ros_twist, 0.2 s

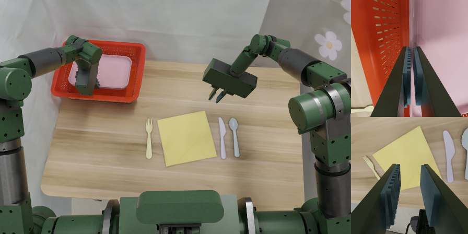R 436 -136 201, -12 30 -95, -32 -92 -25, 21. L 535 304 110, 1 0 -100, 99 -11 1, 4. Camera 1 14 1176, 35 -1 -94, -2 -100 0

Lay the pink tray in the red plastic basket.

right_twist: {linear: {x: 0.000, y: 0.000, z: 0.000}, angular: {x: 0.00, y: 0.00, z: 0.00}}
right_gripper: {position: 0.021}
left_twist: {linear: {x: 0.001, y: -0.001, z: -0.060}, angular: {x: 0.00, y: 0.00, z: 0.00}}
left_gripper: {position: 0.000}
